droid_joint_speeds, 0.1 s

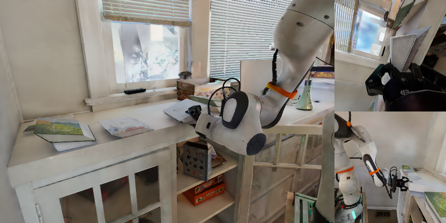R joints 10 -15 -18 -165 -154 117 56, 498 -146 25, 86 -51 -5, -19 -23 -95, 53. Camera 127 547 277, 55 -79 -27, -82 -57 -3

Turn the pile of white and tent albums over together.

[-0.02, -0.23, 0.04, 0.06, 0.12, 0.23, -0.31, 0.84]
